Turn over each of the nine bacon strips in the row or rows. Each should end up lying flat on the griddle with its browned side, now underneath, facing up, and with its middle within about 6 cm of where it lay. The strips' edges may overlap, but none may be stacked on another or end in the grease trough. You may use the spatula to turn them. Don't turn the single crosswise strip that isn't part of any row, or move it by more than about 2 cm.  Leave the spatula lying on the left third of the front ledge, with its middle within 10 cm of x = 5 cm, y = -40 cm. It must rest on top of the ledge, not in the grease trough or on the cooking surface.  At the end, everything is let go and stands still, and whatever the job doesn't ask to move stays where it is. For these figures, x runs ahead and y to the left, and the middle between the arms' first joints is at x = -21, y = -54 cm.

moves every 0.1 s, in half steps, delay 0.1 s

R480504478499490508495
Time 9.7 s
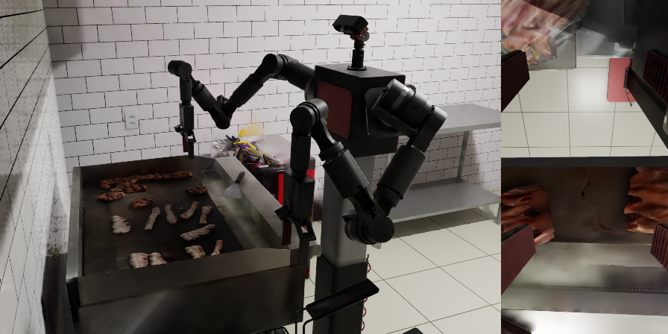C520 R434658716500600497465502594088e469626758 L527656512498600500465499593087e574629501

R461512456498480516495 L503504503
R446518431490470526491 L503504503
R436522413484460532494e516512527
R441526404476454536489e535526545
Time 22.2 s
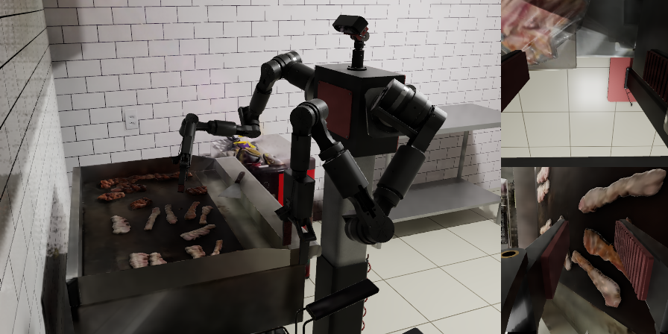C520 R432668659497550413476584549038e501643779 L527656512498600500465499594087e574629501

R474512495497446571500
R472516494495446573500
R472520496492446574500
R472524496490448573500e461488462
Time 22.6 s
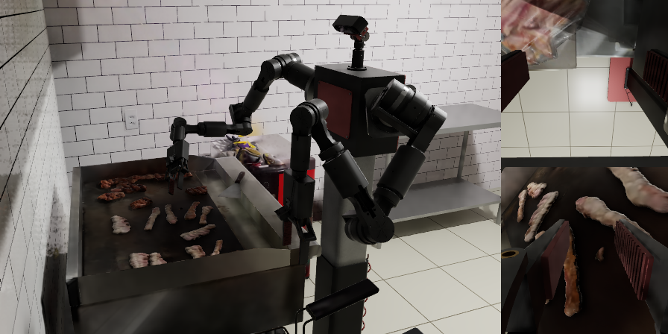C520 R427671658506548413417551522038e491639775 L527656512498600500465499594087e574629501

R472526494491448571500e459488455
R479520494491460554500
R484514496493472538500
R492508499498486518500
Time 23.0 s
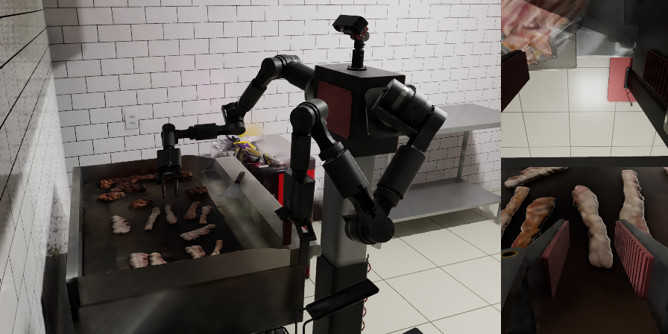C520 R422676657513547413401504487038e484636769 L527656512498600500465499594087e574629501

hold
hold
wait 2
R502510490
R502520482500496500500
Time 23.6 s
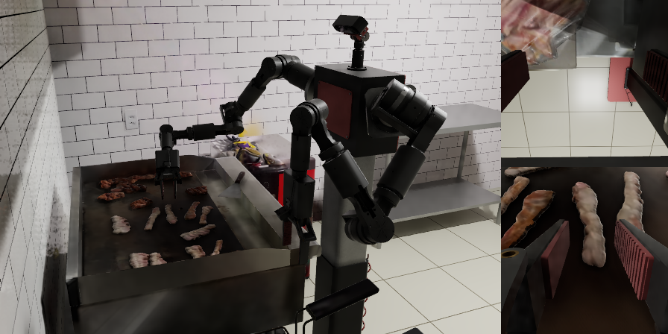C520 R421677657514547413401500484038e482635767 L527656512498600500465499594087e574629501

R503520480
R502516482499498497500
R502516490
R499518497
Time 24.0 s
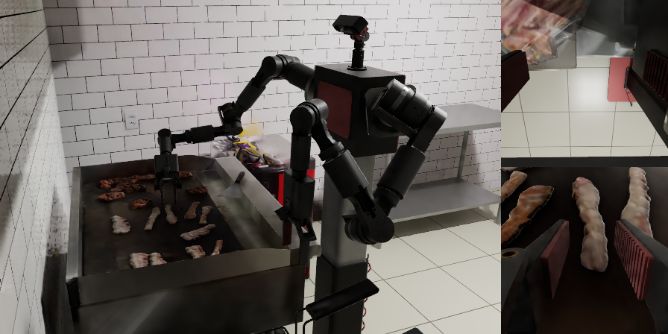C520 R422681654516546413402500481038e481635763 L527656512498600500465499594087e574629501

R500516500
R500512500
R500510500
R500508500
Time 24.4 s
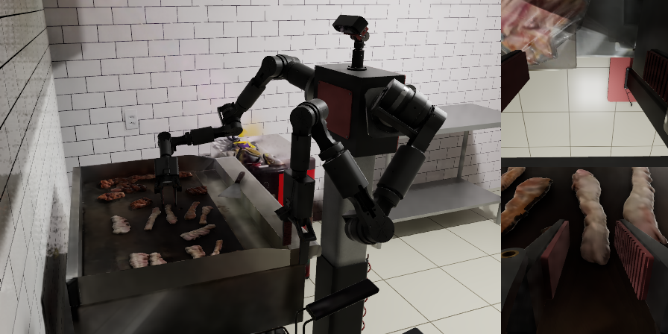C520 R422684654517546413402500481038e481635762 L527656512498600500465499594087e574629501

R500504500500500500495
R500500500500500500495
R500500500502500501495
R500500500502500501495
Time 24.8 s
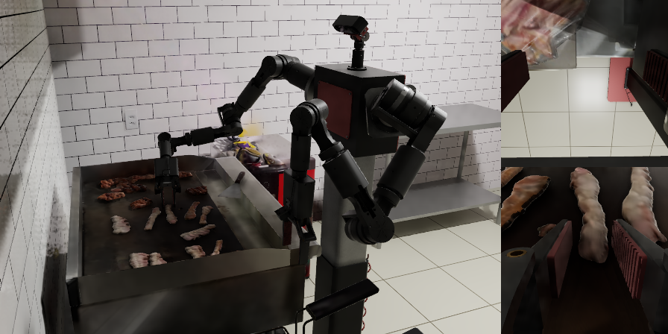C520 R421684654516546413402500481033e481635762 L527656512498600500465499594087e574629501

R500502500500500500495
R500500500500500500495
R500500500500500500495
R500500500500500500495
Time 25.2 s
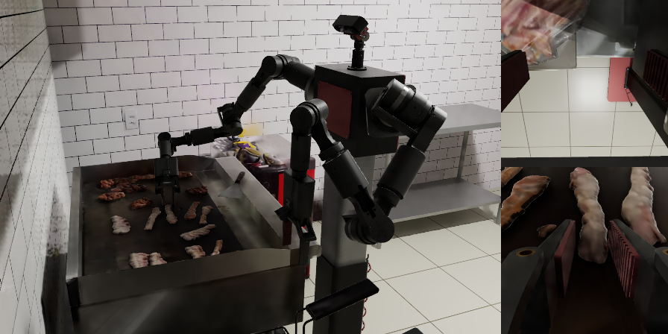C520 R421684653516546413402500481027e481635762 L527656512498600500465499594087e574629501

R500500500500500500495
R500500500500500500495
R500500500500500500495
R500500500500500500495
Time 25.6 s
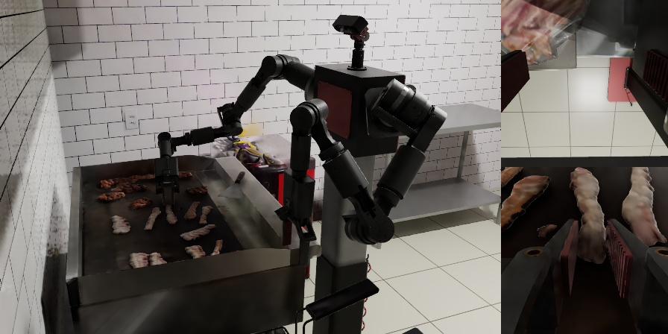C520 R422684653516546413402500481022e481635762 L527656512498600500465499594087e574629501

R500500500500500500508
hold
hold
hold
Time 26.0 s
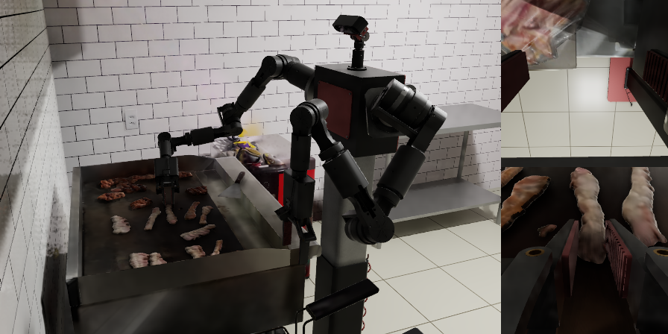C520 R422684653516546413402500481022e481635762 L527656512498600500465499594087e574629501

R500486500502502494500
R500472500502504490500
R501472496503514469500
R502476494507524445500
R503476492512530428500
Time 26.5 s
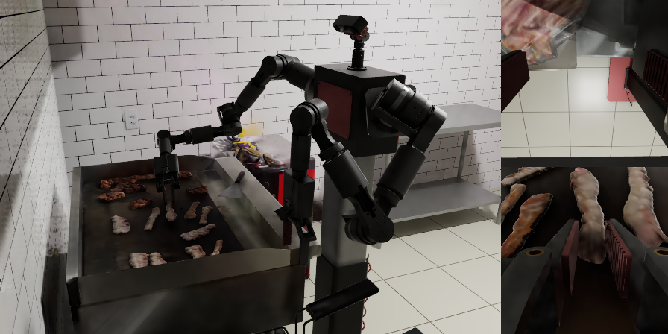C520 R423680653519546413404526493022e479634762 L527656512498600500465499594087e574629501

R503474491516536416500
R503474491516536414500
R503472491516534416500
R503468491518534415500
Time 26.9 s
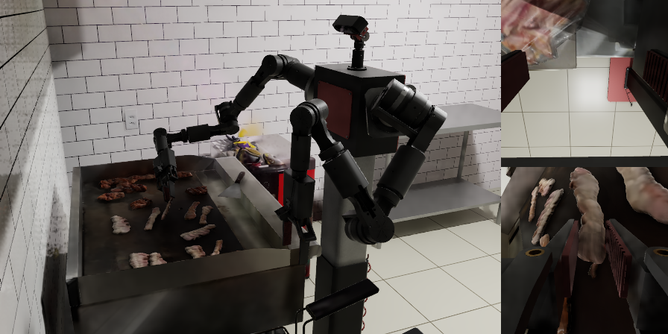C520 R423675651523543413437575520022e477633759 L527656512498600500465499594087e574629501

R504466489519534413500e491496473
R504462489521532414500e489496471
R504458489521532414500
R503458491523532415500
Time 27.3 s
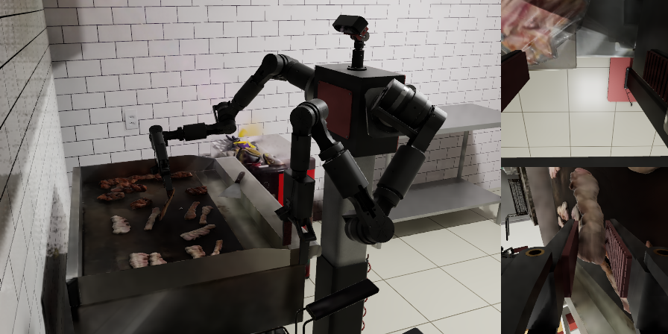C520 R424668650528540413506590543022e474631754 L527656512498600500465499594087e574629501

R503460492525530415500
R503464491526528416500
R503470491527528414500
R503480491522524427500
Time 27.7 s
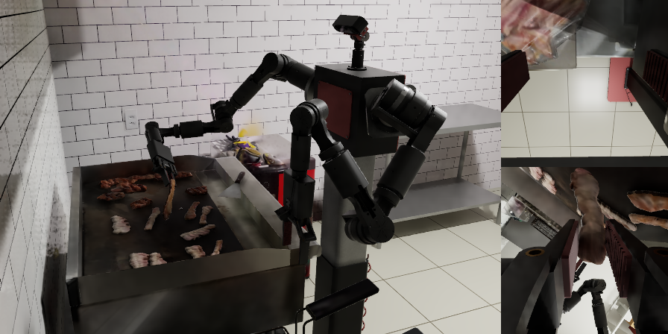C520 R426660648534536413570552549022e471628751 L527656512498600500465499594087e574629501

R503488492520520439500
R499508497515512459500
R495524502508506479500e493492478
R491536514506504489500e493492485
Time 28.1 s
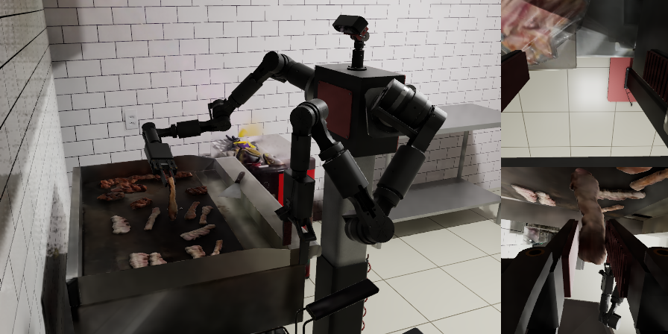C520 R425660647536534413589514543022e468625748 L527656512498600500465499594087e574629501

R484540522504502495500
R480546525506502496500
R482550525510504497500
R485552522511504498500
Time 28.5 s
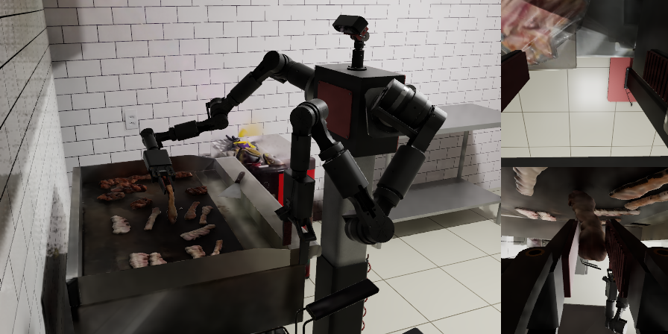C520 R423669651537536414590508542022e466623745 L527656512498600500465499594087e574629501

R487554517513502498500
R491544512513502498500
R495532507511502500500
R499518504504502499516
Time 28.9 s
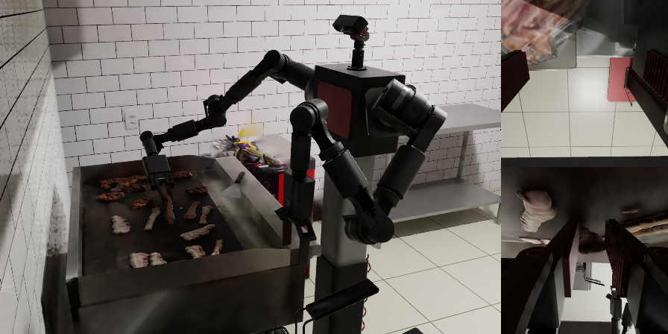C520 R421680655535544417591504541022e464620744 L527656512498600500465499594087e574629501

R499504502500500500516
R498498499500500500512
hold
hold
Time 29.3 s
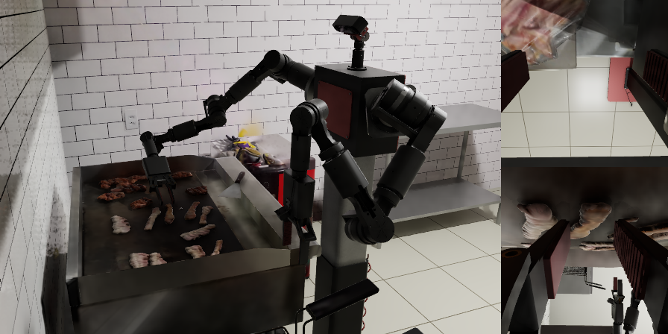C520 R420681655535545418591503541036e464620745 L527656512498600500465499594087e574629501

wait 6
R498476499492490521500
R494452498483480541500
R491462497475468563500
R491478497469462578500
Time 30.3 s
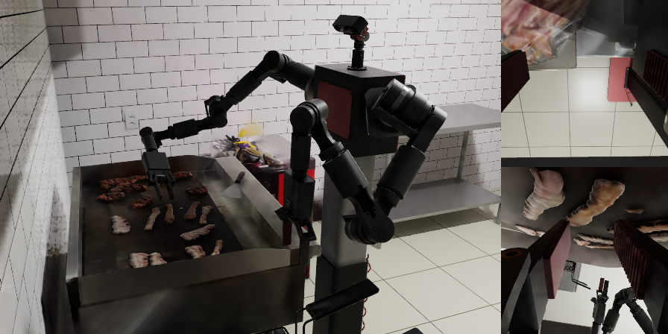C520 R419675654534545418583527549036e465621747 L527656512498600500465499594087e574629501

R489484496469460580500
R489486496470460581500
R489488494471462579500
R489492494471460579500
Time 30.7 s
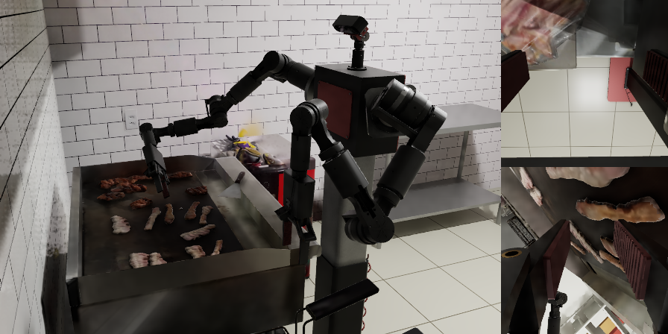C520 R417672653531546417530579554036e465622749 L527656512498600500465499594087e574629501

R489496496473460580500
R487496495472462581500
R489502494472460581500
R489510494475460580500e503504491
